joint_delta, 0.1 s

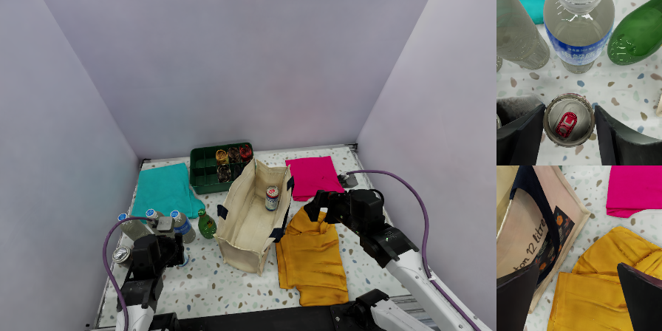R joints 16 54 47 -21 -2 20, 300 -197 231, 83 29 -48, 14 -94 -32, 85. L joints 2 41 28 -26 4 3, 243 300 128, 78 -5 -63, -6 -100 0, 53. Camera -42 51 901, 62 -4 -78, -9 -100 -2

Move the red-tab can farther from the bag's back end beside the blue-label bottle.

L505503505498504503516
